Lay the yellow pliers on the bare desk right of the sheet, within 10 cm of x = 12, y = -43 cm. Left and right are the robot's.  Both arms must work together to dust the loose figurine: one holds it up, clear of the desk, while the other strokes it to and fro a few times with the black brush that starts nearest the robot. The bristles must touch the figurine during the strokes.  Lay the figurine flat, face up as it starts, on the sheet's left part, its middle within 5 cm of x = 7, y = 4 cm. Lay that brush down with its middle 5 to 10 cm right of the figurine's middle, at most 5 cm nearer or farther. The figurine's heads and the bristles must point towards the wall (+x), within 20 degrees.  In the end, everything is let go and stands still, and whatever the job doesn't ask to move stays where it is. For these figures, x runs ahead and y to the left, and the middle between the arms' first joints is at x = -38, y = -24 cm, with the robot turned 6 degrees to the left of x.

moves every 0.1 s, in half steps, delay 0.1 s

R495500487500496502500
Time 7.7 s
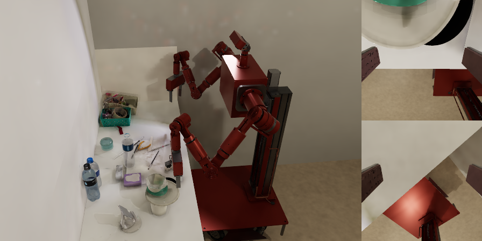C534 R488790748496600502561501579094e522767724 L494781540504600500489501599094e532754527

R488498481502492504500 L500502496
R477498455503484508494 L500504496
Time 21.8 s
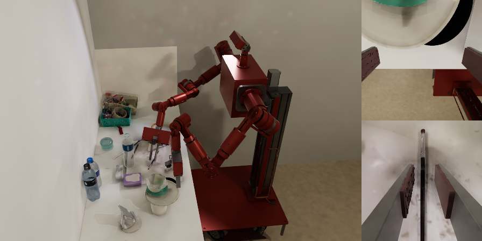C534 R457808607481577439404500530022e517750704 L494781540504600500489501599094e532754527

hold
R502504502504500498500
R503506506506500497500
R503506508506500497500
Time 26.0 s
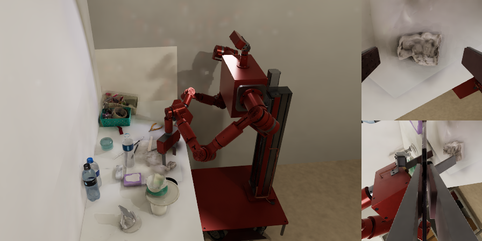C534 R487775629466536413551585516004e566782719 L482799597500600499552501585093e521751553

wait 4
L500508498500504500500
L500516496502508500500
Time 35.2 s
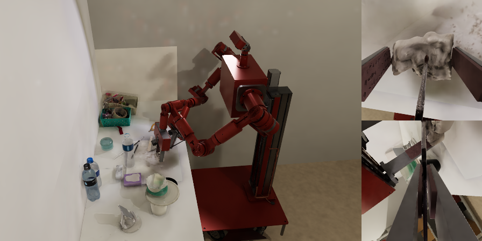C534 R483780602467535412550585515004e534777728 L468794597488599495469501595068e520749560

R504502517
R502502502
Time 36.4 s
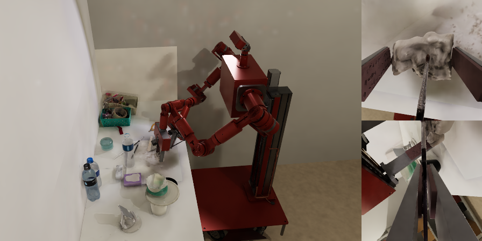C534 R483780602467535412550585515004e531776729 L468794597488599495469501595068e520749560

R504502519
R501500508
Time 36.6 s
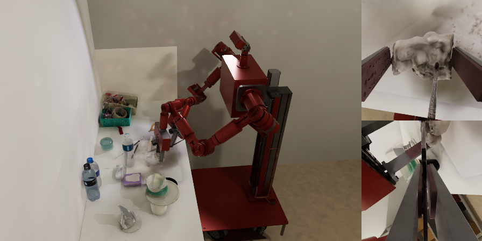C534 R483780604467535412550586515004e532777731 L468794597488599495469501595068e520749560

hold
hold
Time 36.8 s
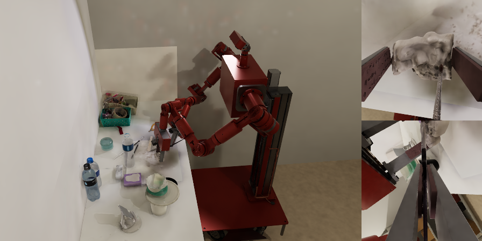C534 R483780605467535412550586515004e532777732 L468794597488599495469501595068e520749560

hold
R512496503
R522488504
R537478508
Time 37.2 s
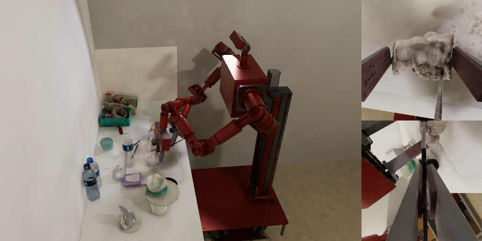C534 R485779606467535413550585515004e533778732 L468794597488599495469501595068e520749560

R551468511
R535482526504500504498 L500502498500512500490e492488477
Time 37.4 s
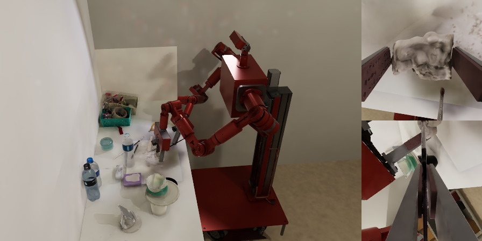C534 R489777607467536413551585515004e535779732 L468794597488599495469501595068e520749560

R516500540509498507498 L500504496500524498490e491486469
R492518551515496510498 L499506490496546496490
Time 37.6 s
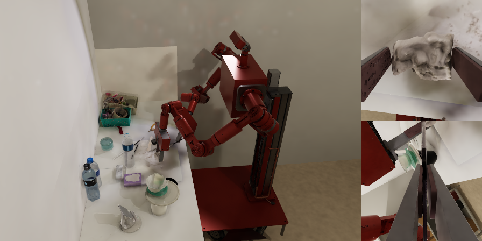C534 R493775610467537413549586517004e537780734 L468794597488599496475501597068e519748557

R476530558517494512498 L499510488496564496490
R468532539521494514498 L501510486496570496490
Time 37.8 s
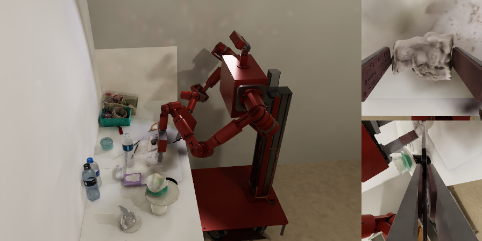C534 R492778616467541415546586523004e535779738 L468795596489599497496502600068e519747554

R466530518524492517498 L501510486496572496490
R460532502532490524498 L501510486497570494490
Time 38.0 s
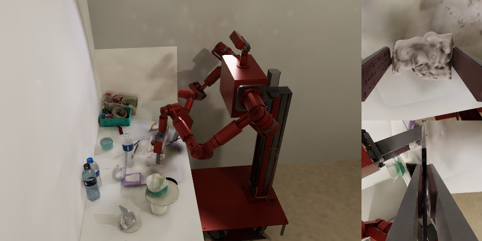C534 R488782620466546418540586532004e530778740 L468796594490599499524503597068e518745550

R453536491539488526498e452464459 L501510486497570494490e499496486
R452536483539486526498e457462449 L499510488496570496490e501500492
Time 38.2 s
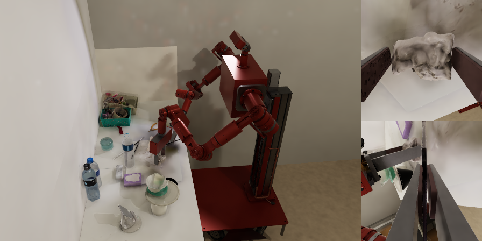C534 R483786620465554423531584545004e525774738 L468797593492600500551504586068e517744547

R452536479535488526498 L501510488496570496490
R452534479535488526498 L501510488497572494490
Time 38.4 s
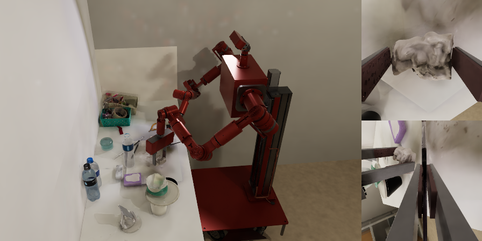C534 R478791618463561430521579558004e521770732 L468798592494600501573504569068e517743546

R452534479537488526498 L501510488497570494490
R456532479535488526498 L501510490496568496490e500500504
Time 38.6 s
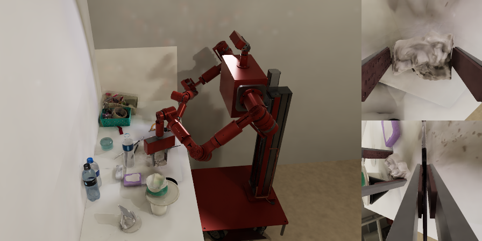C534 R473795616460567437511571569004e517765727 L468800590496600501589503545068e517741545

R462530480534488524498e507476436 L501510492496570496490e501506510
R472530479526490517498e524490440 L501518492498548496490
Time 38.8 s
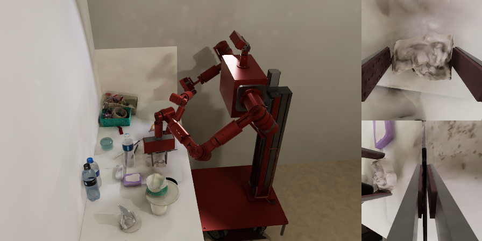C534 R468799614456571445501562579004e515761721 L468800589498600500598502519068e516741545

R485534474517494512498 L501528490500526498490
R490530477513494509498 L502534496500512500490
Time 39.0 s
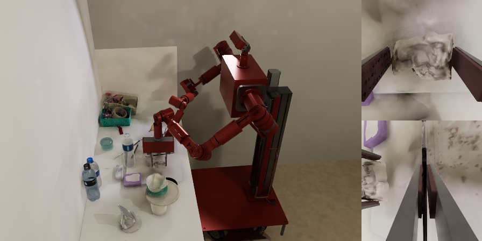C534 R465803612453573450496554584004e517760714 L468802588499600500600501504068e517741545

R496526481511494509498 L502536498e514532516
R497518488506498505498e525506474 L500528498e514532520
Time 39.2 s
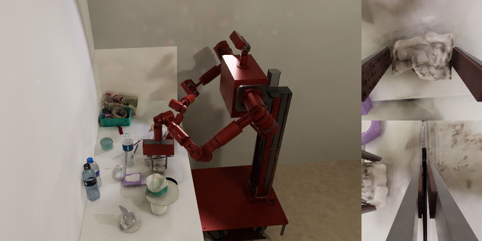C534 R464807610452574453492550586004e518759711 L468806588499600500600501501068e518743545

R499514492e526512483 L502520500
R500510496 L502508500
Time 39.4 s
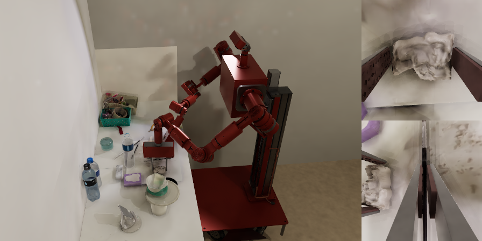C534 R463808609451574454491548587004e520759709 L468809587499600500600501501068e519746546

hold
hold
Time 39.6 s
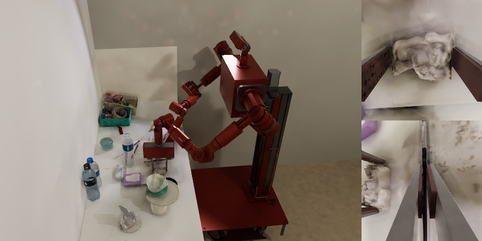C534 R464809609451574454491548587004e521759708 L468810587499600499600501501068e519747546

hold
R500498498500498502514 L500500500500500500528
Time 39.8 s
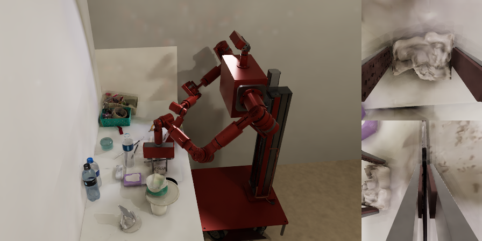C534 R464809609451574454491548587004e522759708 L468810587499600499600501501068e519747546

R500496500500500502514 L500502500500500500528
R500498500500500500505 L500500500500500500519
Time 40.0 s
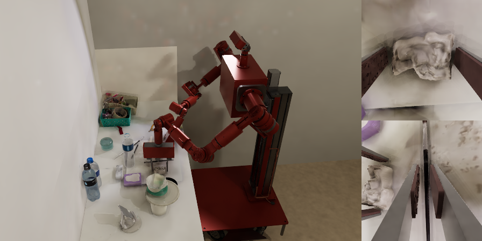C534 R464808608451573453490549587014e522760708 L468810587499600499600501501084e519747546

hold
R504488502 L500490500
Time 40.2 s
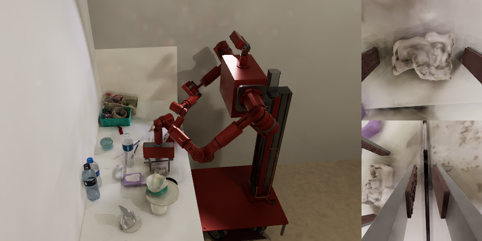C534 R464808608451573453490549587016e522760708 L468810587499600500600501501094e519747546

R507478507 L500480500
R515462526 L502458498e495492510
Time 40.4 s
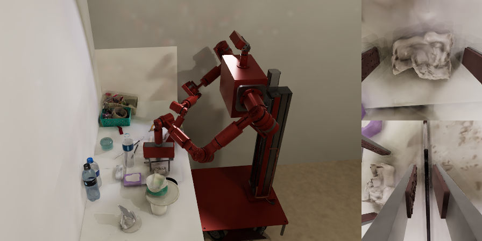C534 R465807608451574453490548587016e521760709 L468809587499600499600501501094e519746547

R524446543 L502436498e491484507
R526446559502500500509 L516432486
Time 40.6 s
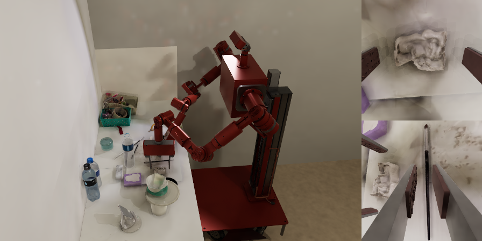C534 R467802612451573453490548587016e520761711 L469803587499600499600501501094e519745547

R529448569500500500509e501526544 L527432473
R524458561500502500506e504522535 L527448471
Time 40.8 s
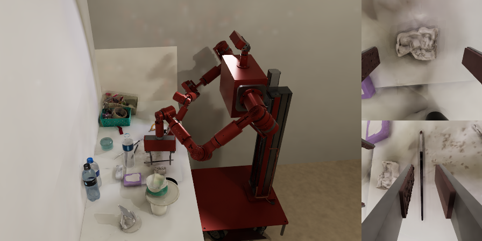C534 R470795618451574453490548587024e519763716 L471796585499600500600501500094e518744545

R517468548 L525462474
R511478531 L518476482
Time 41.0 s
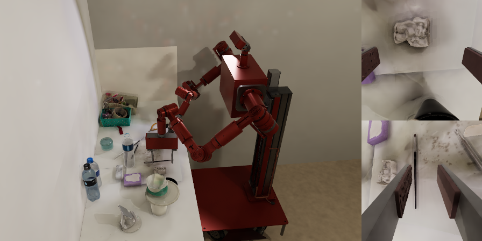C534 R472791625451574454490548587028e520765719 L474790582499600500600501501094e518743543

R506488519 L509486489
R503494508 L505494494
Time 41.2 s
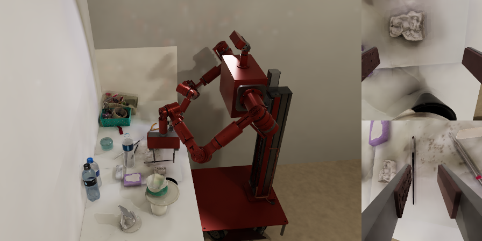C534 R473789627450574454490548587028e519765721 L475788580499600499600501500094e518743541

hold
hold
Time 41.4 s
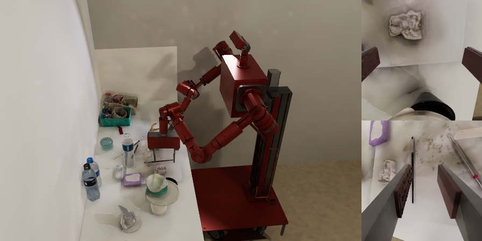C534 R473789628450574454490548587028e519765721 L476788580499600499600501500094e519743541

hold
hold
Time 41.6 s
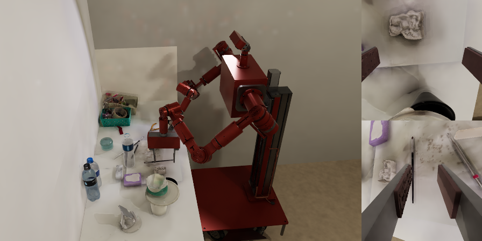C534 R473789628450574454490548587028e519765721 L476788580499600499600501500094e519743541

hold
hold
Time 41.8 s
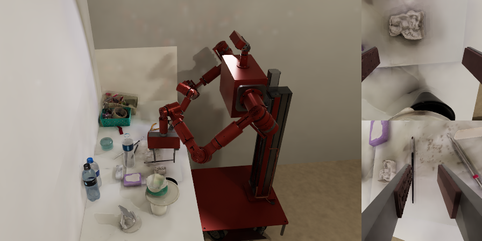C534 R473789628450574454490548587028e519765721 L476788580499600499600501501094e519743541

hold
hold
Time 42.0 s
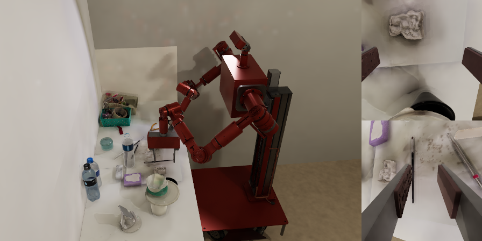C534 R473789628450574454490548587028e519765721 L476788580499600499600501501094e519743541

hold
hold
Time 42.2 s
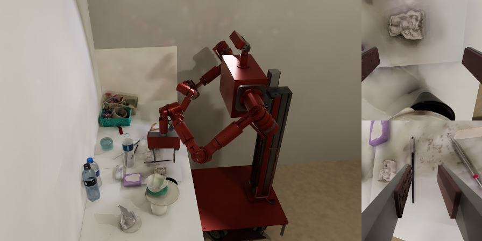C534 R473789628450574454490548587028e519765721 L476788580499600499600501501094e519743541

hold
hold
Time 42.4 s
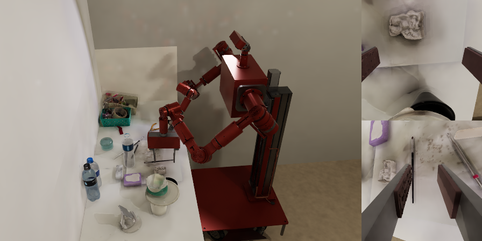C534 R473789628450574454490548587028e519765721 L476788580499600499600501501094e519743541

hold
hold
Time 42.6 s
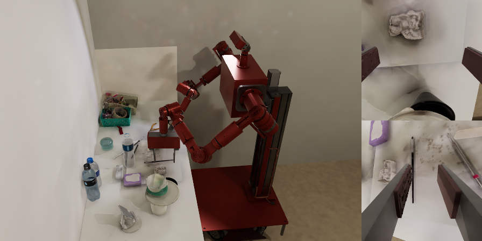C534 R473789628450574454490548587028e519765721 L476788580499600499600501501094e519743541

done
